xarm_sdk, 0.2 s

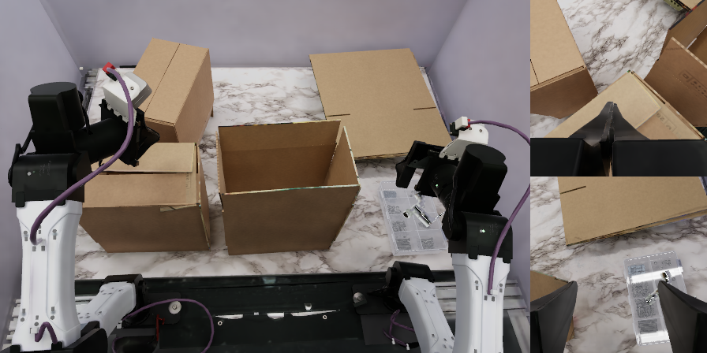R 208 -322 263, 89 -7 -44, -14 -98 -12, 84. L 246 219 346, 69 -59 -42, -65 -76 0, 0. Camera -193 53 933, 50 -6 -86, -5 -100 4
right.set_servo_cartesian([208.1, -322.2, 262.9, -165.0, -62.8, -21.3])
right.set_gripper_position(801)
left.set_servo_cartesian([245.6, 218.7, 346.0, 179.6, -65.5, -40.3])
left.set_gripper_position(0)

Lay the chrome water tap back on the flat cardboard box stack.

right.set_servo_cartesian([206.8, -353.6, 235.0, -168.5, -60.2, -35.7])
right.set_gripper_position(813)
left.set_servo_cartesian([245.8, 218.8, 345.9, 179.9, -65.5, -40.4])
